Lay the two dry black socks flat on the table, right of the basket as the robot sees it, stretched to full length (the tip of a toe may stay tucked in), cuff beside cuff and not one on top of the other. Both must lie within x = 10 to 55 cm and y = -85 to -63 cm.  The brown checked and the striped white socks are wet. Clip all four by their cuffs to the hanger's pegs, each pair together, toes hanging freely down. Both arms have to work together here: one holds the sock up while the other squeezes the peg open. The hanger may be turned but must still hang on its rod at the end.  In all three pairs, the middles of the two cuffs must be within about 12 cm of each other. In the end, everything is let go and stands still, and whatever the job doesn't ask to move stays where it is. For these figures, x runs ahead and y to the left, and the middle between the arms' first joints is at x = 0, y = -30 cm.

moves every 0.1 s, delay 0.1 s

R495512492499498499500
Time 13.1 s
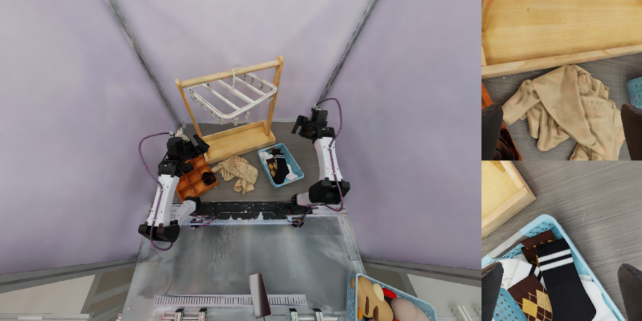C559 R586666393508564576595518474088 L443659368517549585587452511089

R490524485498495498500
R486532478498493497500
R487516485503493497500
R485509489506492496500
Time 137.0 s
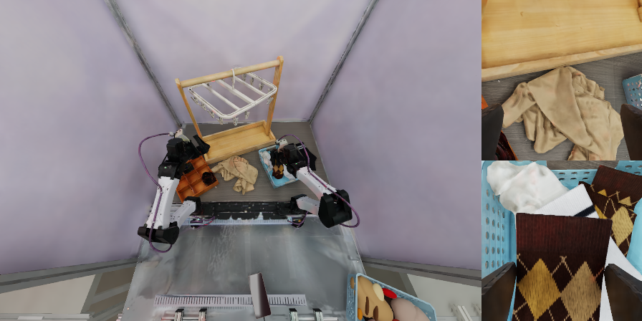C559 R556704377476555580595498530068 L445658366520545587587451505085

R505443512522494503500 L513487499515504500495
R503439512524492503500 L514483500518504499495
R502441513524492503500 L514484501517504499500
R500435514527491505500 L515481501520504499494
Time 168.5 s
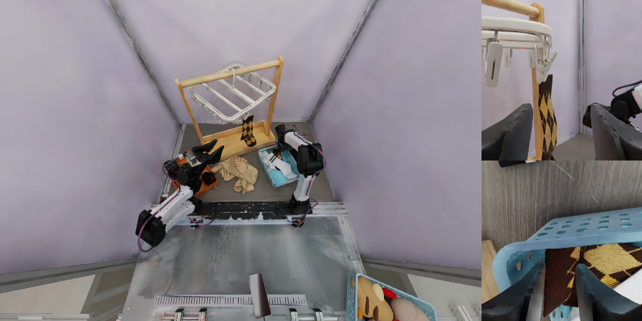C559 R572722401541587526512523404024 L472632351556436553568499427043

R500508503
R499508501
R498507500
R498508498
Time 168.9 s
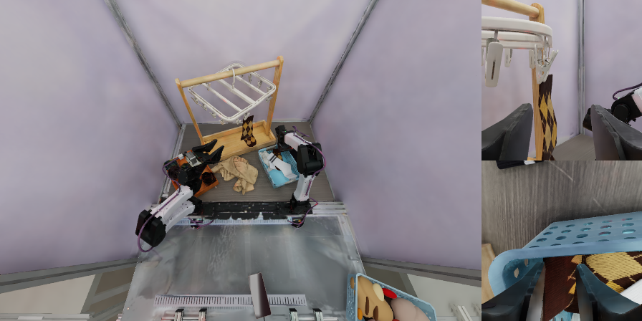C559 R572724401541587527512525404024 L472632351556436553568499427043

R498508496
R498506497
R499504498
hold
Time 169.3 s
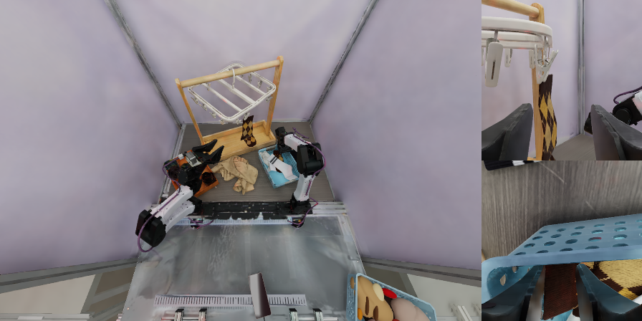C559 R572726400541587526511524404024 L472632351556436553568499427043

R498500502
R498500502
R498500502
R498500502
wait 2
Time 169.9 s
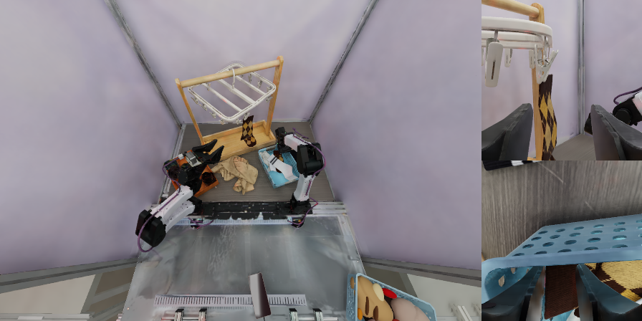C559 R572727400541587527511524404024 L472632351556436553568499427043

hold
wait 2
R498488498
R497477497
R496469496500497498500
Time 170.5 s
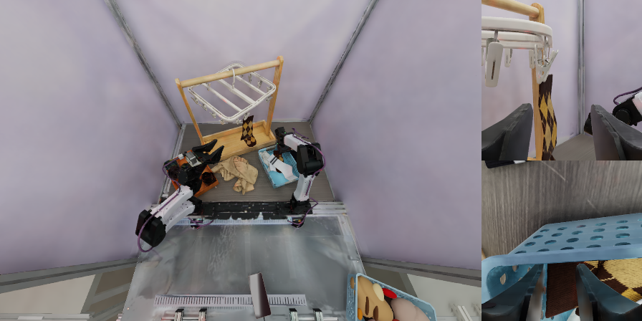C559 R571727400541587527512524404024 L472632351556436553568499427043

R496460497501495498500
R497461499503488495505
R499463498505482493505
R501469498505476491507
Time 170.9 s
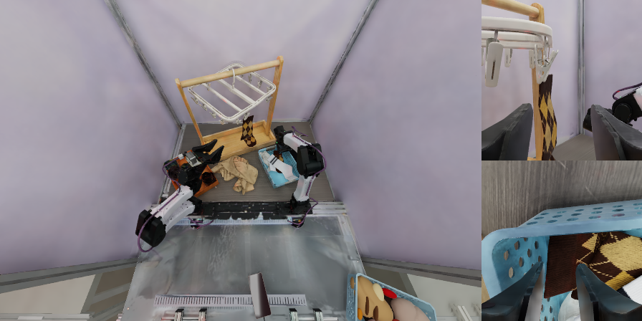C559 R569721399540587529520523405028 L472632351556436553568499427043

R502475498505474490500
R502480500505473489505
R500481502506472489500
R498482503507471489506
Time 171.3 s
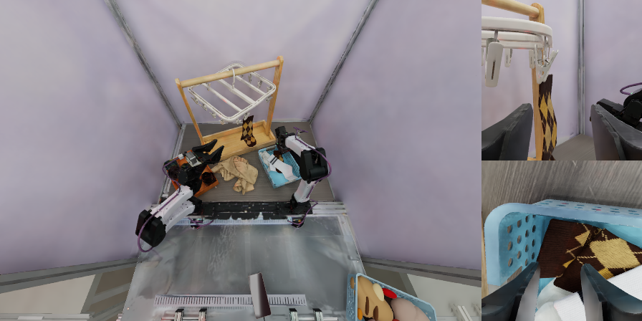C559 R570718396538584539545521413034 L472632351556436553568499427043

R497482503508471490505
R496483504509470491507
R495485504509470492500
R494486504509470492506
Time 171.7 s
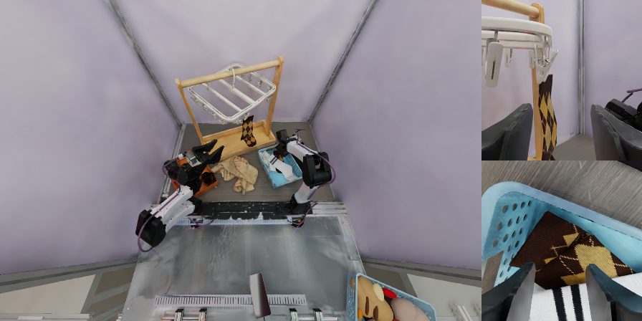C559 R570719393535580549565517426040 L472632351556436553568499427043

R494485505509470492500
R494485506509470492507
R494485506509470493505
R494485506510470493507
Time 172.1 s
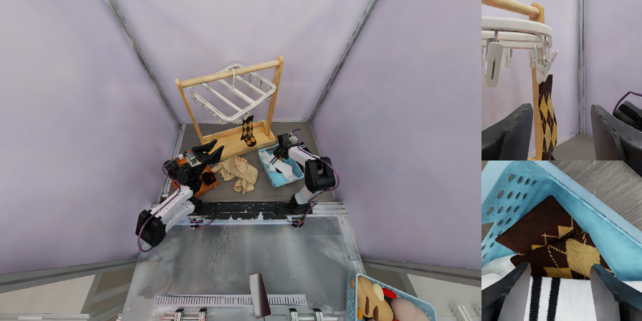C559 R569720391526577558584512447047 L472632351556436553568499427043

R495486505510470493500
R495486505510470493506
R496485506510471493500
R496486507510471493506
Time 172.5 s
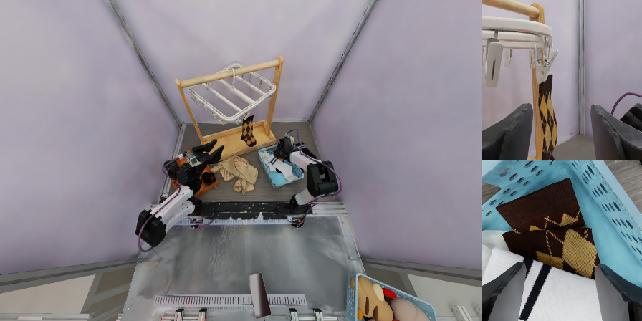C559 R568721388513575565596507473054 L472632351556436553568499427043

R495488507510471493500
R496491509510476495500
R496492511510481497500
R497491513510485498500
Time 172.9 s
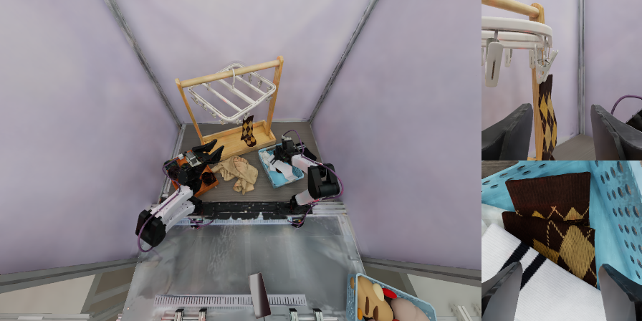C559 R567724387501573568600500499059 L472632351556436553568499427043

R498491513509488499500
R498493513509490499500
R499495512508491499500
R499495511507493500500
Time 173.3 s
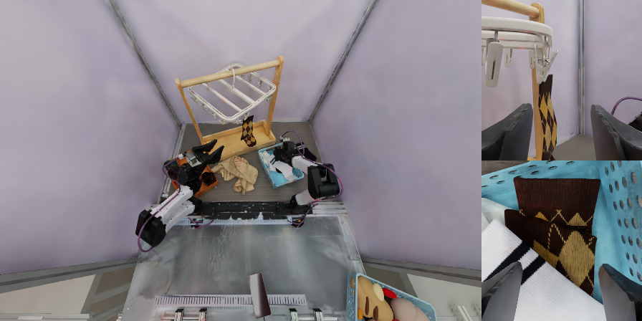C559 R567724388496571570600498508059 L472632351556436553568499427043

R500493511506495501500
R500491511506497501500
R500491510505498502500
R500491509505498502500
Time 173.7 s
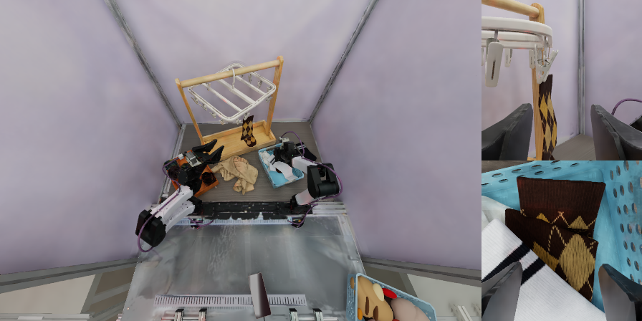C559 R567725388495570571599497511059 L472632351556436553568499427043

R500491509505499502500
R500492508505499501500
R499493506503499501500
R499495504
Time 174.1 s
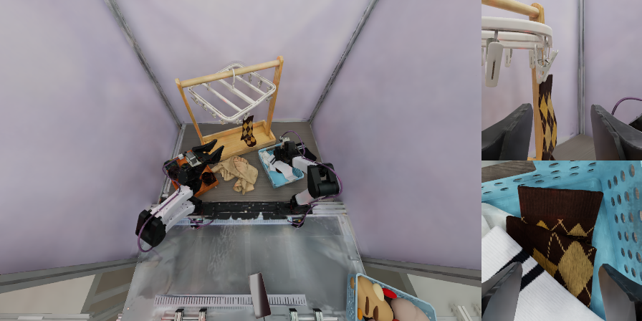C559 R567724390493568573599498512059 L472632351556436553568499427043

R500497502
R500497502
R500497502
R500497502
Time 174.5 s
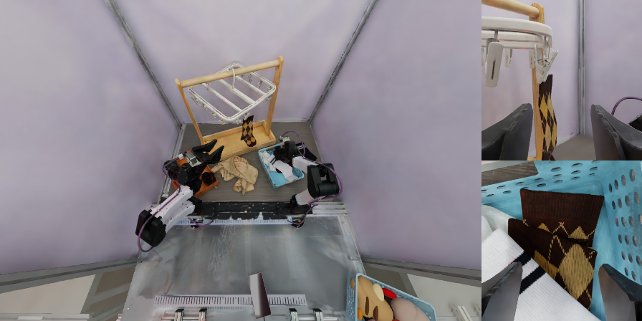C559 R567723390492568573599498512059 L472632351556436553568499427043

R500497502
R500497502
R500497502
R500497501
R500498501
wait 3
R502500505508503501500
R503502509516506502500
R504504512522509503494
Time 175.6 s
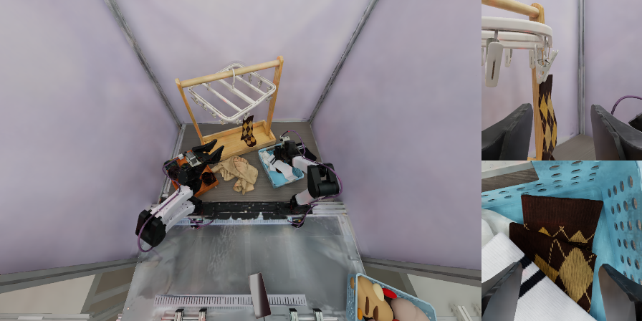C559 R567722392492564577599498512059 L472632351556436553568499427043

R505506512525511503494
R504504517522510503495
R500501518519507503500
R498497517515505503500
